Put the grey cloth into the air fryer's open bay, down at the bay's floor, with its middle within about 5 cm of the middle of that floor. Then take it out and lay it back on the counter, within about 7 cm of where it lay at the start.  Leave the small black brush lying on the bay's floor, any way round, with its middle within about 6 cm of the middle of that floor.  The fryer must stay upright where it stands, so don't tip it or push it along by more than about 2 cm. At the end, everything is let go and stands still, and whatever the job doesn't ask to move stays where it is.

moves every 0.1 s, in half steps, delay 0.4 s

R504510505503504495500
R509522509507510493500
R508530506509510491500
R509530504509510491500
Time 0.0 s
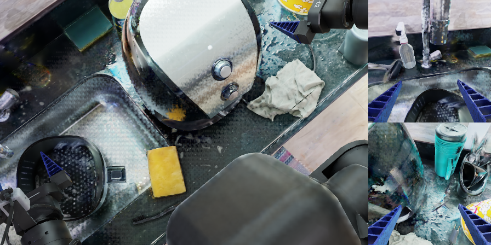C577 R554700353429559537548503588104e638668274 L417728276453526584588502548103e486723165

R506522502505508493500
R503524500506506495500
R503528502509506494500
R501532498509508494500
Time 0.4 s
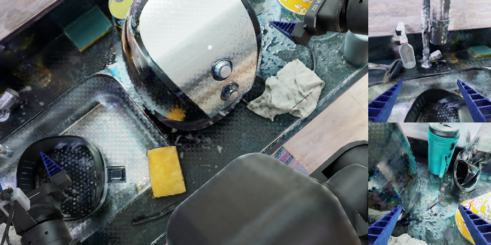C577 R555704356434560545554495584104e639667272 L417728276453526584588502548103e486723165

R501532498512508494500
R499524494508504496500
R499524492507502497500
R501526496510500497500
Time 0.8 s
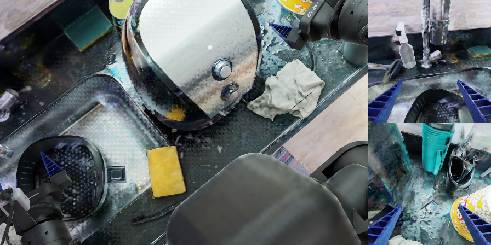C577 R556709357440560553558488580104e639668270 L417728276453526584588502548103e486723165

R499530492510498500500
R497530493511498498500
R497524493508500499500
R496520492508496503500
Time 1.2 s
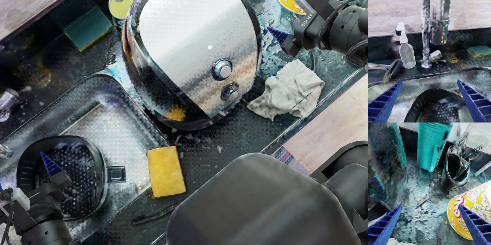C577 R557714357444558559560480577104e639671267 L417728276453526584588502548103e486723165

R499524492509494504500
R505532489508494503500
R504532488508494503500
R504526491506496502500
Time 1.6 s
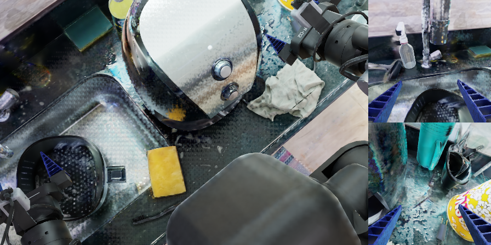C577 R557719356443554563559473576104e638676262 L417728276453526584588502548103e486723165

R506524487505496503500
R506524485507494505500
R507532480507492505500
R505530482507492505500
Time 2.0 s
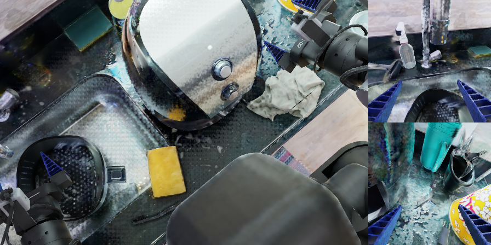C577 R557724354439548563556469577104e638677257 L417728276453526584588502548103e486723165

R508528486
R507524483502494501500
R507518480504490505500
R514528473500490503500
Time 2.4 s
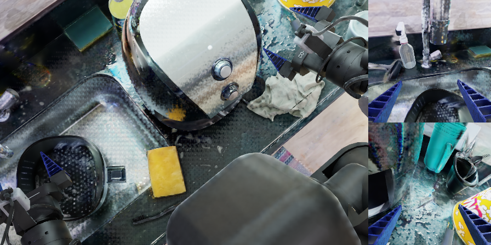C577 R557728351434541563553467578104e639672257 L417728276453526584588502548103e486723165

R514530470500490503500
R509520480500492503500
R511518481499488502500
R513516478498484503500
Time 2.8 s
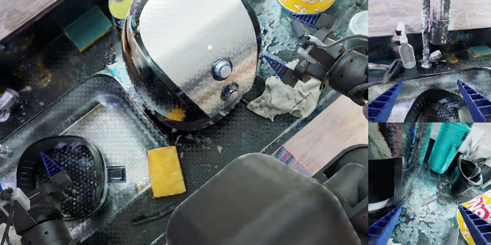C577 R557731348429537560550466580104e640661266 L417728276453526584588502548103e486723165

R520520475496482502500
R518518478496484502500
R518514478494480501500
R518510478493476500500
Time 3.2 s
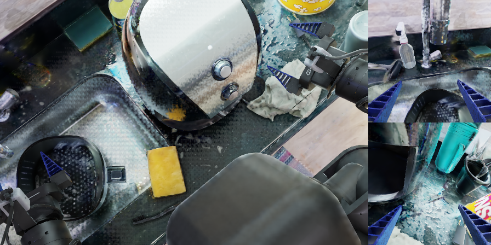C577 R558734344424534555545467583104e639654274 L417728276453526584588502548103e486723165

R521512481493476500500
R521512481491476499500
R520510482491474496500
R516506487493478495500
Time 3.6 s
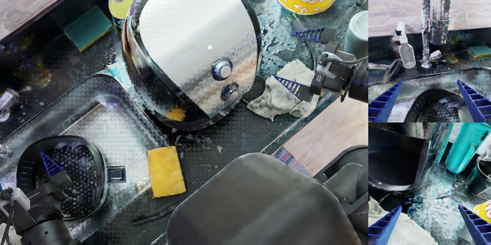C577 R562737339415534541532472590104e635650285 L417728276453526584588502548103e486723165

R517506490493480493500
R516506487491480491500
R515504489493480493500
R512504494496488495500
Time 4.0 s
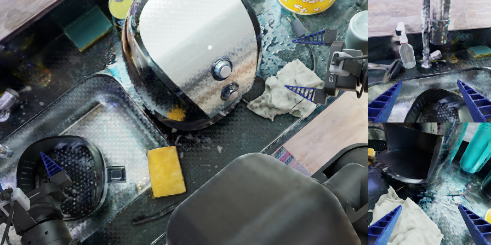C577 R565738334410537523515478596104e631648292 L417728276453526584588502548103e486723165

R512502496496488492500
R513502492493486490500
R512502496495486489500
R512504494495486489500
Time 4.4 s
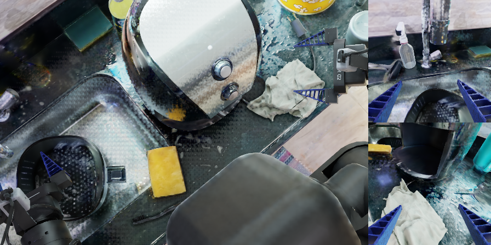C577 R568739332410542508501483598104e628647296 L417728276453526584588502548103e486723165

R508502496497492493500
R507500500497494493500
R510502497496492492500
R511502498497490490500
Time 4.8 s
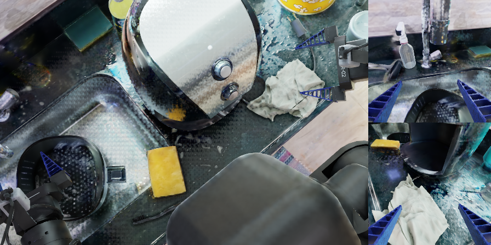C577 R570740331412547499492487599104e626645299 L417728276453526584588502548103e486723165

R510502500495490489500
R510502500496490488500
R506500502500494493500
R507502500497494493500
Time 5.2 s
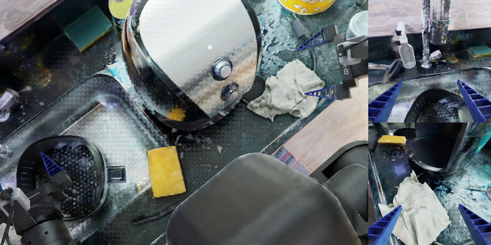C577 R572740330415553492484490598104e624644301 L417728276453526584588502548103e486723165

R511504498495492489500
R508500503497492490500
R508500503498492489500
R510500502498492489500
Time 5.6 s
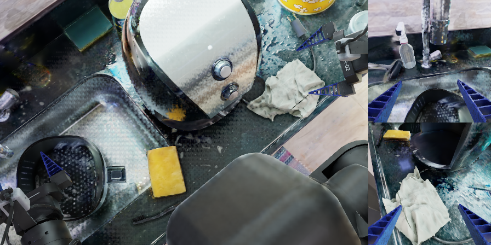C577 R574740330420558485478494597104e622642302 L417728276453526584588502548103e486723165

R506500502497494493500
hold
hold
hold
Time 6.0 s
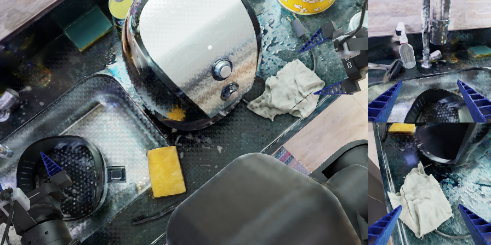C577 R576741330425563480473498596104e621641303 L417728276453526584588502548103e486723165

hold
R499512502502490487500
R496522502505480476500
R489520505506480477500
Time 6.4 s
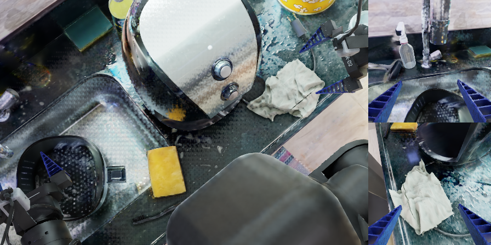C577 R576741330427565477471500596104e621641304 L417728276453526584588502548103e486723165

R489520505505484479500
R492518501503486482500
R488514504504490491500
R492514501503492495500
R496516499502494494500
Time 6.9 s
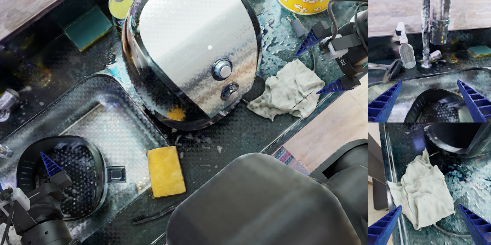C577 R577745330442576471460504592104e620641304 L417728276453526584588502548103e486723165

R496514499501496496500
R496510499501496496500
R500510497
R497510498
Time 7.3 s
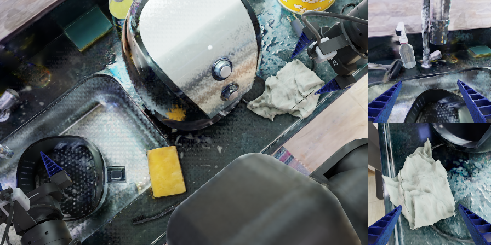C577 R576749330450581469454505589104e622644304 L417728276453526584588502548103e486723165

R500512497
R500510500
R500512500501500498500
R501512498
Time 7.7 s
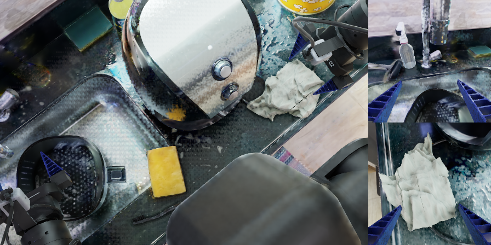C577 R575751330453583469452506588104e622647303 L417728276453526584588502548103e486723165

R501512498
R502508497501500498494
R506504495501500498494
R506504495501500498488
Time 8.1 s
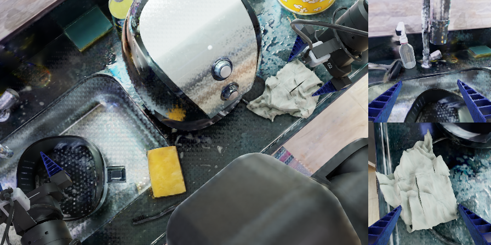C577 R575753330453583469452506588104e623649303 L417728276453526584588502548103e486723165

R506504495500500500488
R506502492500500500488
R506502495500500500488
R504502498501500498488
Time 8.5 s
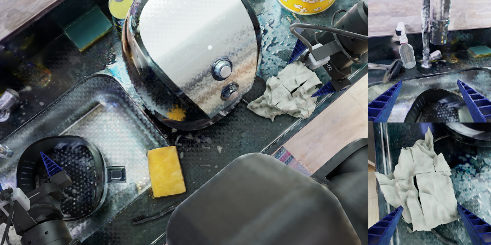C577 R576754329454583469452506588098e623649303 L417728276453526584588502548103e486723165

R501502498500500500488
R501502498500500500488
R500502500500500500488
R502502501500500500488
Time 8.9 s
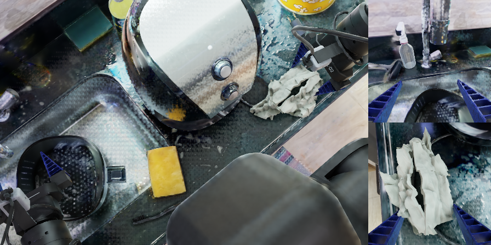C577 R576754329454583469452506587082e623648303 L417728276453526584588502548103e486723165

R502500501500500500488
R503500500500500500488
R500500500500500500488
R500502500500500500488
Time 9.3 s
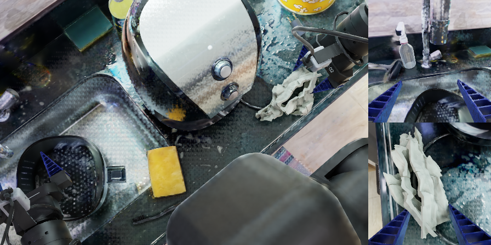C577 R576754328454583469452506587066e623648303 L417728276453526584588502548103e486723165

R500502500500500500488
R501500498500500500488
R501500498500500500488
R500500500500500500488
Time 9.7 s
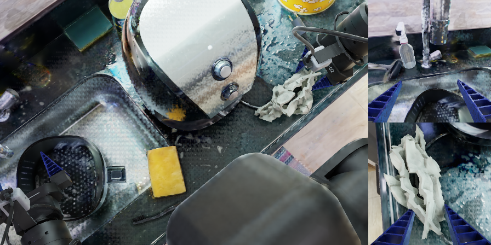C577 R577754329454583469452506587052e623648303 L417728276453526584588502548103e486723165

R498500499500500500488
R498500499500500500494
R500500500500500500494
R500500500500500500494
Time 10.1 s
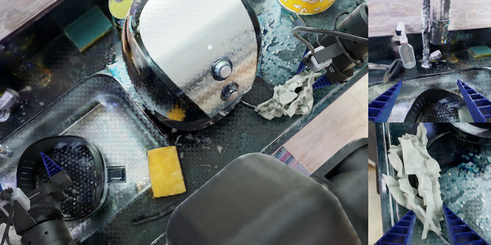C577 R577754328454583469452506588047e623648303 L417728276453526584588502548103e486723165

R500500500500500500504
hold
hold
R500488500
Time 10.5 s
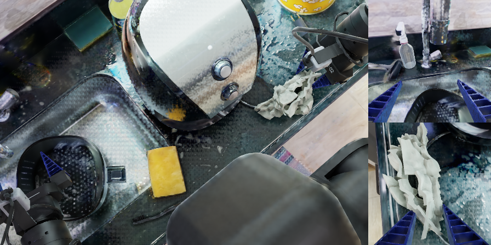C577 R577754328454583469452506587046e623647303 L417728276453526584588502548103e486723165

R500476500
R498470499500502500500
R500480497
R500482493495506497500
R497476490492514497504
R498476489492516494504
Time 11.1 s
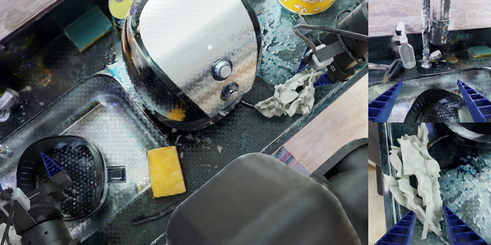C577 R576751329453583470452505588046e621643304 L417728276453526584588502548103e486723165

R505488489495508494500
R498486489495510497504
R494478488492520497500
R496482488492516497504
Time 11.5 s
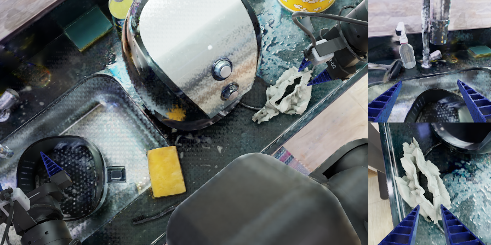C577 R576746328452583470459509591038e614634307 L417728276453526584588502548103e486723165

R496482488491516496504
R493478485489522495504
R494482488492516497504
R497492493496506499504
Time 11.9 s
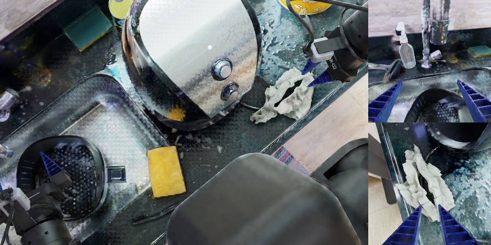C577 R575743326452583471468514594032e609628308 L417728276453526584588502548103e486723165

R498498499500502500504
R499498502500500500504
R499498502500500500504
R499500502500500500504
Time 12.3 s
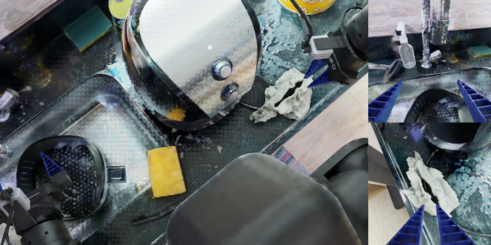C577 R575739323451582472480521596023e606623307 L417728276453526584588502548103e486723165

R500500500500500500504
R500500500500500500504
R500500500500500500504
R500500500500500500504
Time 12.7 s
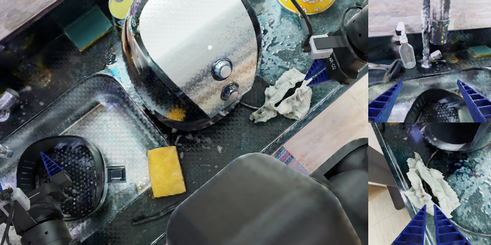C577 R574739323451582472481522596014e606623307 L417728276453526584588502548103e486723165

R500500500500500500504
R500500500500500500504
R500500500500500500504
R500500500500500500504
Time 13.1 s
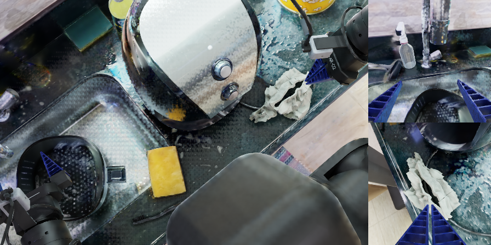C577 R574739323451582472481522596006e606623307 L417728276453526584588502548103e486723165

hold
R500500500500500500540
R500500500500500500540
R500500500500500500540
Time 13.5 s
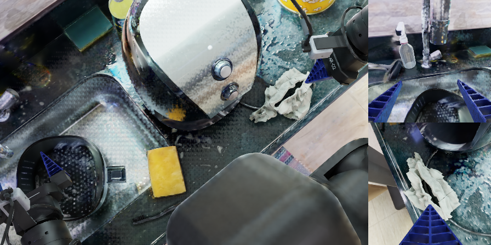C577 R574739323451582472481522596000e606623307 L417728276453526584588502548103e486723165

R500500500500500500540
R500500500500500500540
R500500500500500500540
R500500500500500500529
R500500500500500500515
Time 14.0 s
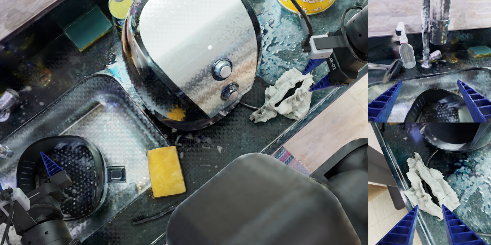C577 R574739323451582472481522596051e606623307 L417728276453526584588502548103e486723165

hold
hold
hold
hold
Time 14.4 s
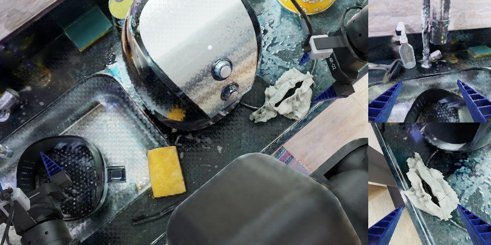C577 R574739323451582472481522596099e606623307 L417728276453526584588502548103e486723165

R501510506504486505500
R502522511509474509500
R502518511509480509500
R500518510507480510500
R503522510507474510500
R502518511507480507500
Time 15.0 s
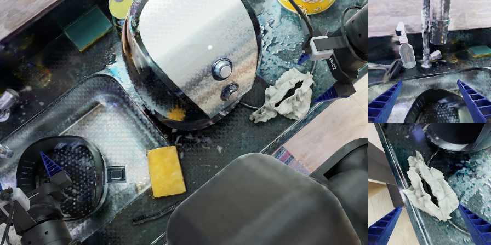C577 R575740323451582470477520595103e607624307 L417728276453526584588502548103e486723165

R498516513507482507500
R499518509507480507500
R490516517509482511500
R492510514507486507500
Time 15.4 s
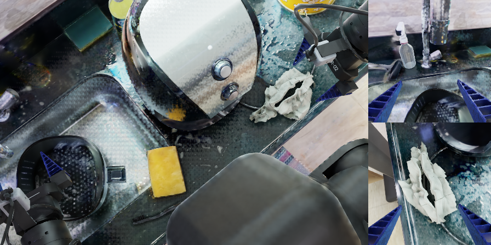C577 R575745325451580466457512590103e615635307 L417728276453526584588502548103e486723165

R495512504502492504500
R494512498502494501500
R494514498502494501500
R494512498502494504500
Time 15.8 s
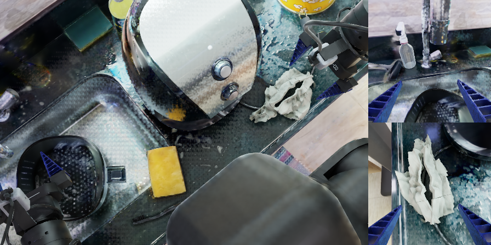C577 R576748327452580463445506583103e624648302 L417728276453526584588502548103e486723165

R495512497502494504500
R498508499
R497506498
R497508498
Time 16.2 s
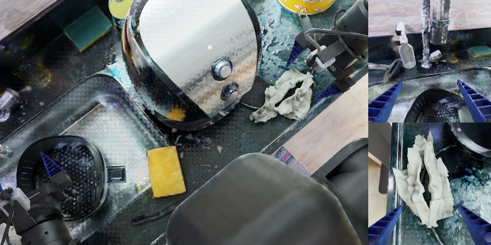C577 R575751326453579462441504581103e624653302 L417728276453526584588502548103e486723165

R496508495
R493508495
R493508495
R493508495500498500500
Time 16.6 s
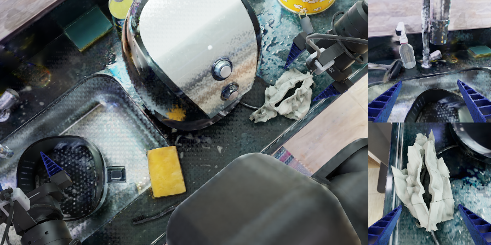C577 R574752326453579461439502579103e624655302 L417728276453526584588502548103e486723165

R495508494
R496508495
R499504494500498500494
R502502494500498500494
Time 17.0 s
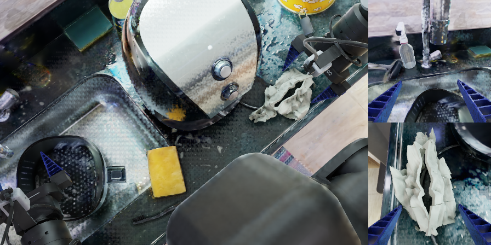C577 R573754325453579461439502579103e625656302 L417728276453526584588502548103e486723165

R503502495500500500488
R506500495500500500488
R502500497500500500488
R500500500500500500488
